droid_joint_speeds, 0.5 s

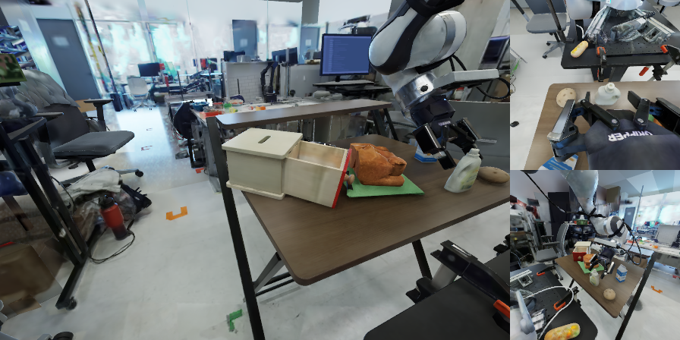R joints 1 54 -13 -83 2 91 -13, 481 -114 59, -74 -1 -68, -2 100 1, 87. Camera 244 441 268, 85 -27 -45, -32 -95 -4

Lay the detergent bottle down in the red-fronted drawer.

[-0.01, 0.00, 0.00, -0.03, 0.01, 0.04, 0.00, 0.03]
